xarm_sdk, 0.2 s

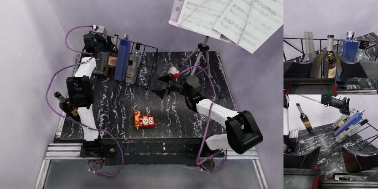R 306 -30 228, 42 91 -2, 91 -42 -1, 82. L 630 260 224, 89 -39 -24, -39 -92 7, 49. Camera -180 33 944, 51 2 -86, 0 -100 -2
right.set_servo_cartesian([306.1, -30.2, 228.5, -147.6, -88.9, 32.4])
right.set_gripper_position(810)
left.set_servo_cartesian([630.2, 260.1, 223.7, 163.6, -75.2, -7.1])
left.set_gripper_position(487)

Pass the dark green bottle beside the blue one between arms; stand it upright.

right.set_servo_cartesian([306.0, -31.4, 227.3, -147.9, -88.5, 32.3])
right.set_gripper_position(819)
left.set_gripper_position(475)
